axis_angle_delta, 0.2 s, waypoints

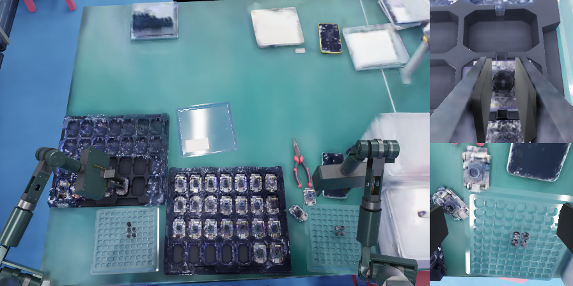R 426 -414 131, -1 1 -100, 3 -100 -1, 80. L 519 274 54, -2 -57 -82, -100 4 -1, 15. Camera 31 -48 1245, 46 -1 -89, -5 -100 -2

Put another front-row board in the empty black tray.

right position: 0.0 0.0 0.0
left position: -0.1 0.0 -1.3; rotation: 0.76 0.60 0.25 0.7; gripper: 0.8
